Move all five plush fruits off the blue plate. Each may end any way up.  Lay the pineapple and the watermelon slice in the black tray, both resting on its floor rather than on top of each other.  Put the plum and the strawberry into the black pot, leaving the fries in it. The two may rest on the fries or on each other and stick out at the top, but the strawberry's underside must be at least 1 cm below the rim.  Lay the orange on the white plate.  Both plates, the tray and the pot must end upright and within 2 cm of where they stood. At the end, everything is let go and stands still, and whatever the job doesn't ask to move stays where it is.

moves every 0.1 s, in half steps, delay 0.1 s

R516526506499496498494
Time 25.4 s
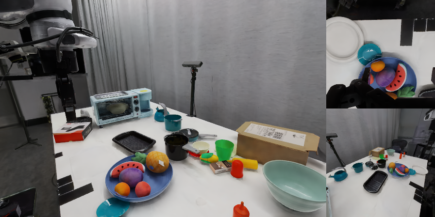C517 R440537351495600499444498583088e346449285

R533554514499492498494
R551596520501486496495
R561630521499482496500
R569652519499478496500
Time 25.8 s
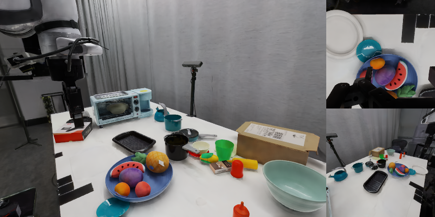C517 R444544353496600500441498581082e350448288

R575660517499476496500
R577660519499476496500
R580656520499476496500
R573642518499478496500
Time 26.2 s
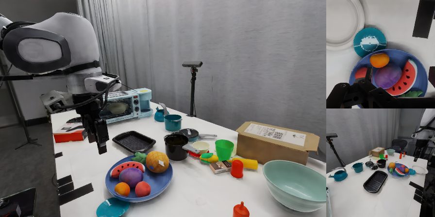C517 R453567356498600501433498575081e365446298

R566628516499478496500
R551582511497484497500
R536542509498490499500
R526512505499494498500
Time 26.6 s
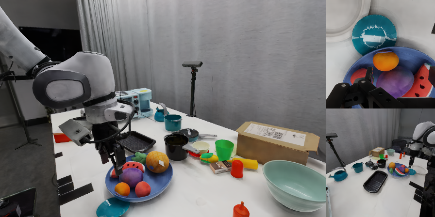C517 R460585358498600500428499569081e381447308

R520496505499494496500
R515492502501496496500
R513492501
R510494499
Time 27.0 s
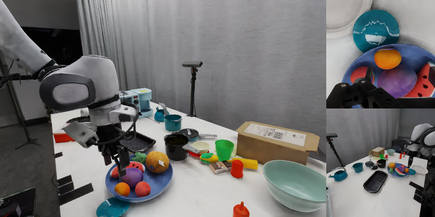C517 R462586359499600500427499568081e384448310

R506496498
hold
hold
hold
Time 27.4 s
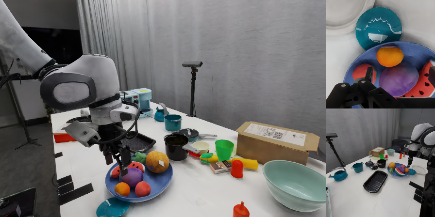C517 R463586359500600500426500567081e384448310

hold
R509524502500494500500
R519550503500488500500
R521580503498484501500
R521602503499484502500
R517598502499488502500
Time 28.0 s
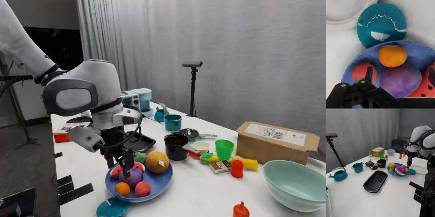C517 R464591359501600500422501563081e387449312

R513586503499494502500
R506570500
R502558499
R500540500
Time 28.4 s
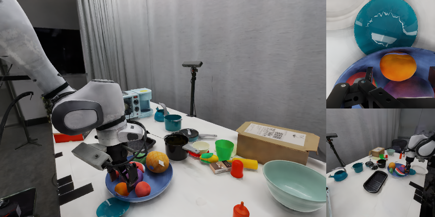C517 R465603359501600499420501559081e396453318

R500524500
R502512501
R502506501
R503506503
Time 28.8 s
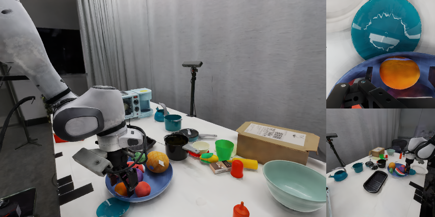C517 R465606358501600499419501559081e398455319

R502506501
R502506501
R501506502
R501504502502502501460
R499504504502500501460
R499502504502500501460
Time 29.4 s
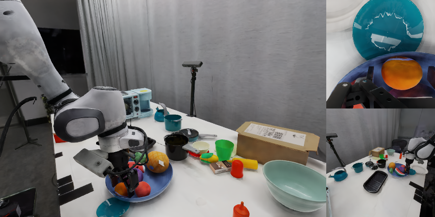C517 R465607358500600499420501560074e399455320

R497500505501500502460
R499500502500500500460
R498500501500500500460
R498500499500500500460
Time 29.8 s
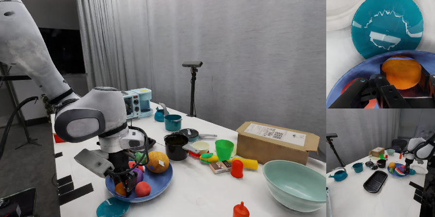C517 R465607359500600500420500560048e399456320

R498500499500500500460
R493470496500500500460
R490442494
R488394485
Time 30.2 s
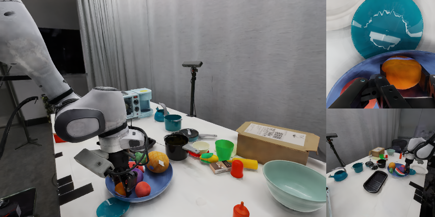C517 R465606359500600500420500559048e398455319

R487354474
R485360436498524501490
R483382397498548501490
R485432363498570501490
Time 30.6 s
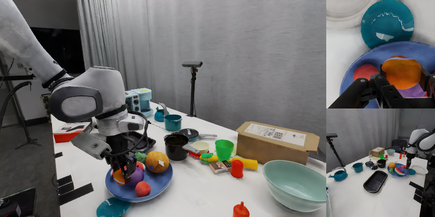C517 R467591357500600501423499564048e389450312

R486474346498584501490
R486508344496590501490
R485524349496594501490
R487540363496590499490
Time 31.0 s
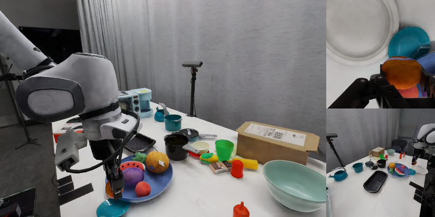C517 R467587336499600502455498589048e382447304

R486552376495588497490
R485568405495566497490
R487580429496546499490
R489578459496526499490
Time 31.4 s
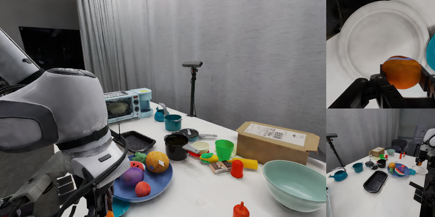C517 R466594318500600501494499600048e385448302

R492570479498514501490
R491560490498508501490
R488550495
R489532499
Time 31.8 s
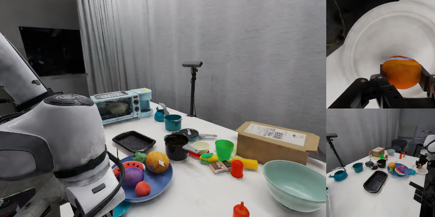C517 R465604314499600500502500600048e393450304

R492518500
R492506502
R495500503
R495498503
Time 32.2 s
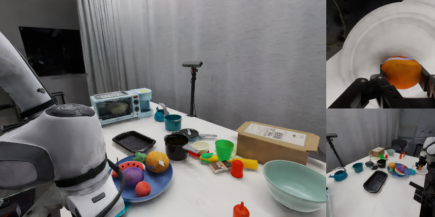C517 R465608313499600499502501600048e396452306

R495498503
R495498503
R495498503
R494498502
R496498499
R498498499
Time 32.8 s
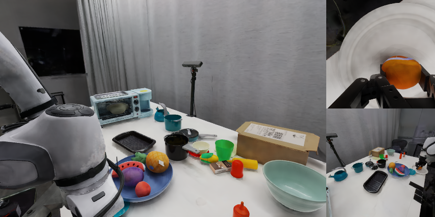C517 R464608314499600500502500600048e396452306

R499496498
R499496498
R499496498
R499496498500500500524
R499496498500500500524
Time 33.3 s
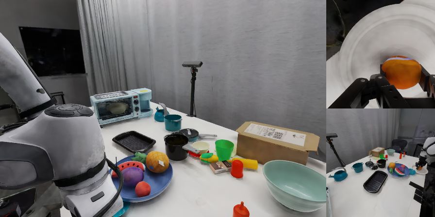C517 R464608314500600500502500600048e396452306

R499496498500500500524
R499498498500500500518
R498498501500500500510
R498500501
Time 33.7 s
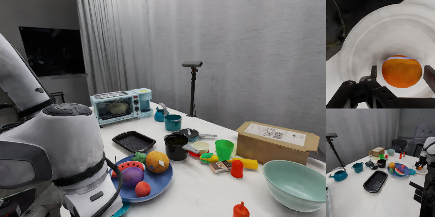C517 R464607314500600500502500600071e396451306

hold
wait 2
R496466499
R491432498
R499396521500512500500
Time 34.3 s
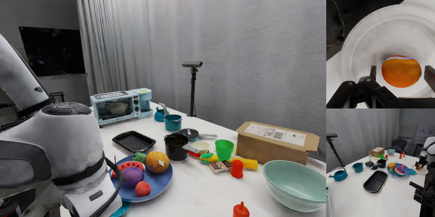C517 R464606314500600500502500600072e394451305

R509372541500526500500
R523384572500554500500
R537404592498576501500
R549434607496592501500
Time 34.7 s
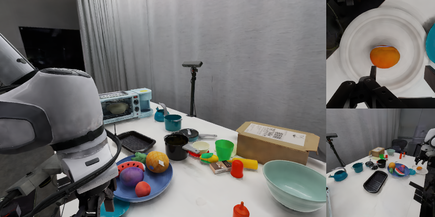C517 R466591321500600502518498598072e382447301

R555460614495600503500
R565482619495604505500
R571496622495606505500
R575518619496604507500
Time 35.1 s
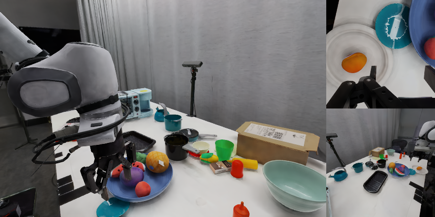C517 R472581338502600503562496578072e380447303

R572536617496600507500
R555540583496570507500
R539536552496542507500
R525528522496522507500
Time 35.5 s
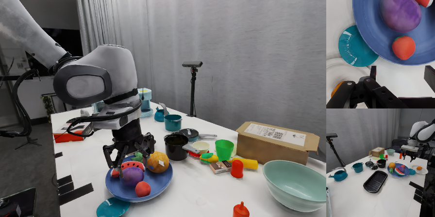C517 R479582353502600502589497546072e389450310

R517518510495514505500
R512512507497508505500
R510510506497506505500
R508510506
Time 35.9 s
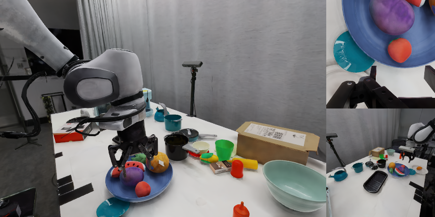C517 R481584354501600501592499540072e392451312

R505510505
R503508503
R502504499
hold
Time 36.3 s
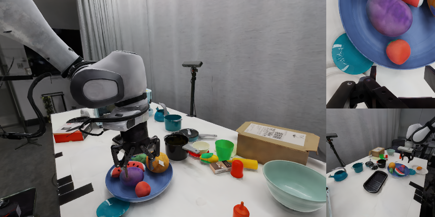C517 R482585355499600500592501538072e394452313

R499496496
R498496499
R498496499
R498496499
R498496499
R497496497
R497496497
R497496497
R505522505
R511548511
R512578515
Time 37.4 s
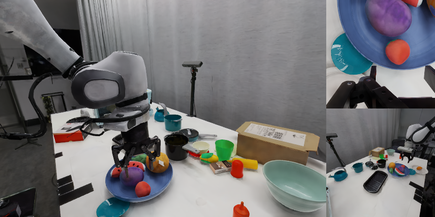C517 R482586355499600500592501538072e395452313

R517602518
R517602518
R518592514
R513576511
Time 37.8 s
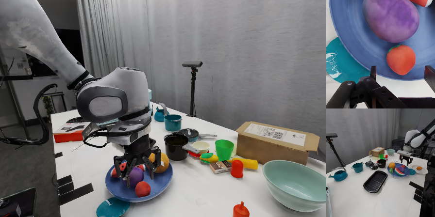C517 R482598356498600499592502539072e402456317

R508564508
R508544508
R508530508
R509518510
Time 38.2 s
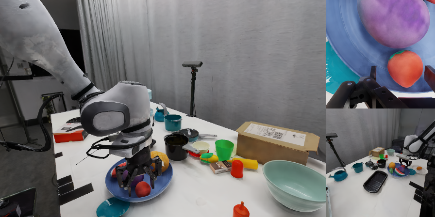C517 R482604356498600499592502539072e406459319

R509512510
R509512510
R509512510
R506512509
